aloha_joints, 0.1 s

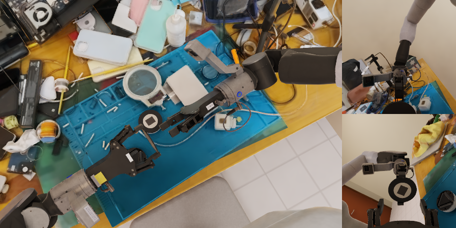R joints 69 57 -109 -91 106 15 61, 323 -30 171, -14 99 0, 50 7 -86, 69. L joints -63 63 110 -103 -21 -49 -3, 316 32 173, 13 -99 0, -84 -11 -53, 65. Camera 158 52 810, 29 -15 -95, -45 -89 0
[-1.104, 1.103, 1.923, -1.793, -0.366, -0.858, -0.044, 0.93, 1.199, 0.993, -1.905, -1.586, 1.858, 0.265, 1.066, 0.98]

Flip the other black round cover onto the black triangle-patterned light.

[-1.105, 1.102, 1.926, -1.791, -0.366, -0.856, -0.042, 0.86, 1.198, 0.986, -1.904, -1.587, 1.863, 0.263, 1.056, 1.00]
